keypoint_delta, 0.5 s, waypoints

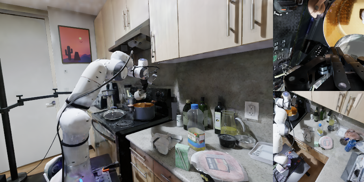R 77 143 1325, 5 85 52, -52 47 -71, 5. Camera 465, -1 10 99, 100 7 0

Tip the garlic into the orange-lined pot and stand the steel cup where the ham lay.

R501501500498503495503498502
